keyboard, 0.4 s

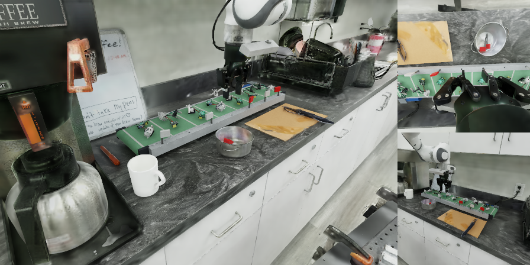R 113 276 752, -2 100 1, -78 -1 -63, 55. Camera 425, 0 49 87, 100 1 0

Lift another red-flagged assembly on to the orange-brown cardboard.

> d6 f10 w109 i13 e6 j9 x1
